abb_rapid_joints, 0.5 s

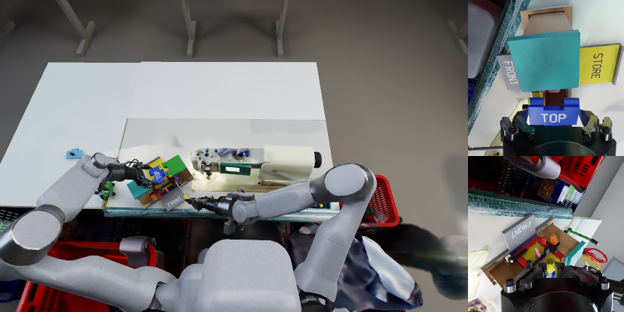R joints -123 -70 80 127 -17 -21 -3, 341 197 168, 27 81 -51, -42 58 70, 12. L joints 83 47 -14 -98 92 4 -47, 450 354 147, 26 -43 -86, 86 51 0, 78. Camera 59 -20 1171, 43 3 -90, 2 -100 -2
T_ROB_R: MoveAbsJ [-123.0,-69.7,80.3,126.9,-17.4,-21.4,-3.5], vmax, fine, tool0;
T_ROB_R: g_MoveTo 11.7;
T_ROB_L: MoveAbsJ [82.9,47.4,-14.1,-97.8,92.2,4.1,-46.5], vmax, fine, tool0;
T_ROB_L: g_MoveTo 77.8;

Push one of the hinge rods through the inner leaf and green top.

T_ROB_R: MoveAbsJ [-126.4,-73.9,80.8,121.1,-17.2,-21.6,-2.6], vmax, fine, tool0;
T_ROB_R: g_MoveTo 0.0;
T_ROB_L: g_MoveTo 36.8;
